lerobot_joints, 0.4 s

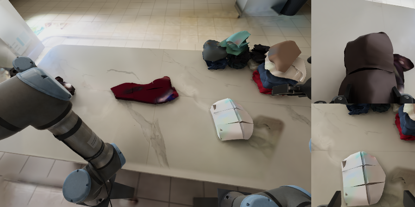R joints -71 -53 -111 -76 81 16, 380 -406 435, 50 0 -87, 1 -100 1, 87. L joints -37 -107 -106 -24 97 -40, 495 827 195, 23 49 -84, 96 -1 26, 57. Camera 7 4 875, 54 11 -84, 13 -99 -4
{"right_j1.pos": -70.8, "right_j2.pos": -53.3, "right_j3.pos": -111.5, "right_j4.pos": -76.5, "right_j5.pos": 80.5, "right_j6.pos": 15.6, "right_grip.pos": 100, "left_j1.pos": -37.5, "left_j2.pos": -107.4, "left_j3.pos": -106.2, "left_j4.pos": -24.2, "left_j5.pos": 96.7, "left_j6.pos": -39.7, "left_grip.pos": 65}

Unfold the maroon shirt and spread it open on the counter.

{"right_j1.pos": -70.8, "right_j2.pos": -53.3, "right_j3.pos": -111.5, "right_j4.pos": -76.5, "right_j5.pos": 80.5, "right_j6.pos": 15.6, "right_grip.pos": 100, "left_j1.pos": -31.2, "left_j2.pos": -104.2, "left_j3.pos": -115.7, "left_j4.pos": -12.3, "left_j5.pos": 86.6, "left_j6.pos": -38.6, "left_grip.pos": 21}
